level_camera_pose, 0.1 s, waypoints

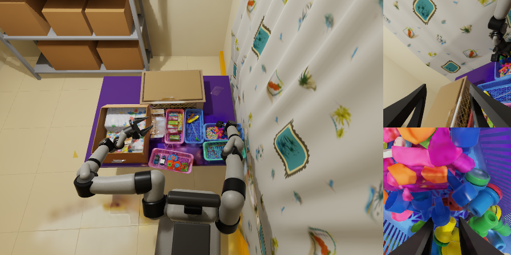R 298 1310 657, 10 99 11, 46 -14 88, 30. L -209 968 552, 88 -8 48, 38 73 -57, 52. Camera 1329, 2 88 48, 100 -2 0
R575827414510599511546486588030 L448742388588492548538573443052

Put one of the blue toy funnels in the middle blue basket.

R574828414508599510545488588031 L447742388587492548538573443052
